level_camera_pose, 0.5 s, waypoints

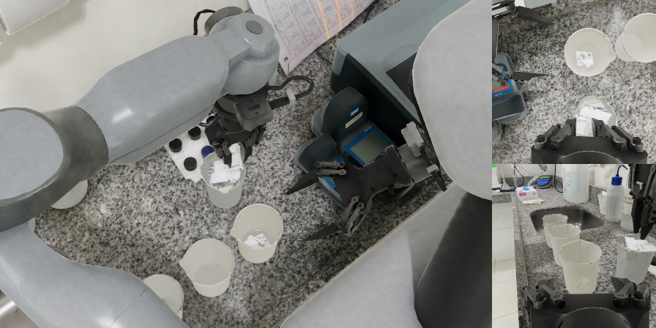R 87 931 420, -85 44 -28, -30 1 95, 89. L -17 888 498, -1 100 -1, -92 -1 -40, 25. Camera 1016, 0 87 49, 100 0 0
R522733355415544472470501595089 L496722375499600499408499460025

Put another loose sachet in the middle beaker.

L494722380500600500405500469024
